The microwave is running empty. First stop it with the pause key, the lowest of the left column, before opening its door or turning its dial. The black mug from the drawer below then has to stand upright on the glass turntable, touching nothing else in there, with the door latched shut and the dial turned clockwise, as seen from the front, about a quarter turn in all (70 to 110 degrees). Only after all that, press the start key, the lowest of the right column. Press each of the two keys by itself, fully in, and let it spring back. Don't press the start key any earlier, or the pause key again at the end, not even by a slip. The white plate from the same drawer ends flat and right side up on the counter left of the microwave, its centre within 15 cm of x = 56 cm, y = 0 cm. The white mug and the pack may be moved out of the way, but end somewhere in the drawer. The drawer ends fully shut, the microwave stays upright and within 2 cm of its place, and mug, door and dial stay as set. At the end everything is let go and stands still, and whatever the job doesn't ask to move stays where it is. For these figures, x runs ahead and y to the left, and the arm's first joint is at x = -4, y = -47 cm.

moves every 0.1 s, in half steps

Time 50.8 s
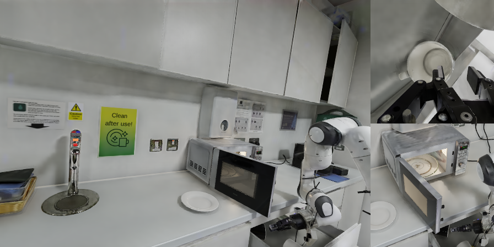C506 R628649475408538503468428439039e665509446

R508520503
R507518502
R504514500
R502508499
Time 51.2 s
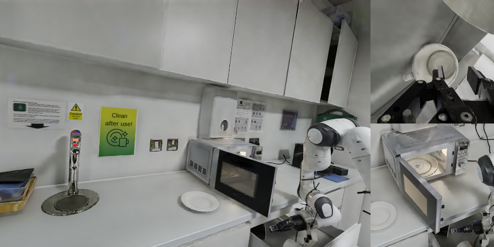C506 R629651475408539503467429438039e665510447

hold
hold
hold
hold
hold
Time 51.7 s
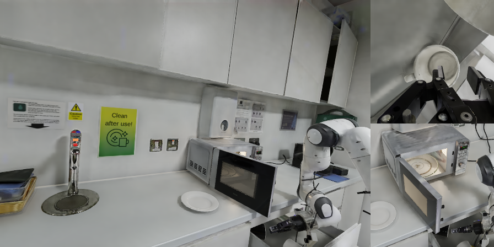C506 R629651475408540503467429438039e665511448

hold
R498496501
R498496501
R487498501
R477500500
R466502500500502500500
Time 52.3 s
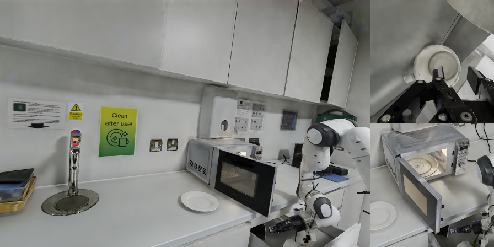C506 R628652475408540504467429438039e664511448

R461504498
R460504496
R460506496499502498500
R461506498
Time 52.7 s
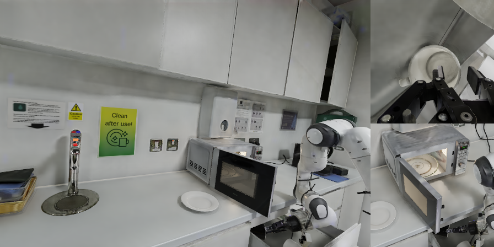C506 R622653475408540505466429438039e663511447

R463506497
R473504497
R484502498
R493502498497500499461
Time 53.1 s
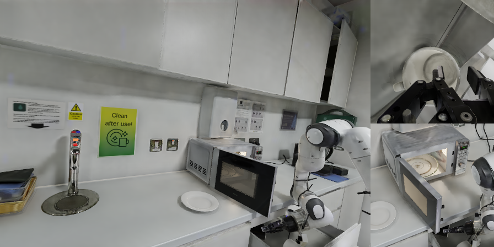C506 R618653475408540506466430438037e661511446

R497502499497502499461
R497502499497502499465
R499502498497500499474
R499502496497500499483
